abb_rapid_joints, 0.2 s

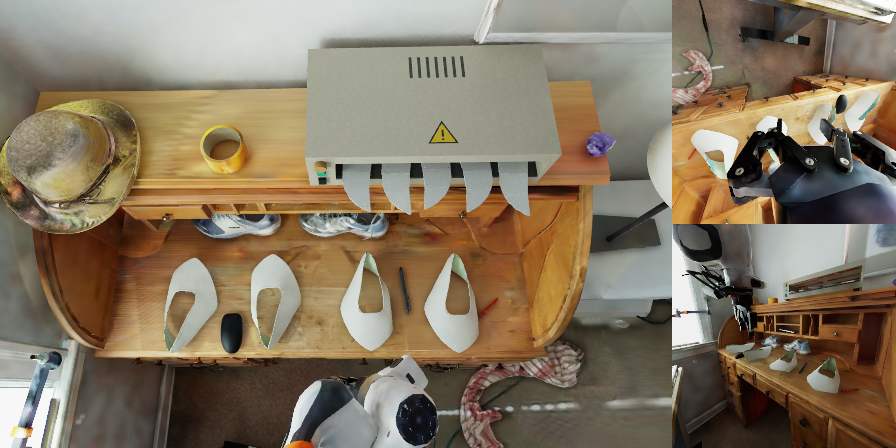R joints -2 -25 -31 -153 6 130 -38, 354 -161 387, 12 26 -96, -5 96 26, 70. Camera 335 -145 1435, 34 8 -94, 16 -99 -2
MoveAbsJ [-2.4,-24.6,-31.0,-152.5,6.3,129.9,-37.8], vmax, fine, tool0;
g_MoveTo 69.6;

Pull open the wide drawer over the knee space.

MoveAbsJ [2.1,-17.5,-38.1,-154.1,14.5,138.2,-49.7], vmax, fine, tool0;
g_MoveTo 69.7;
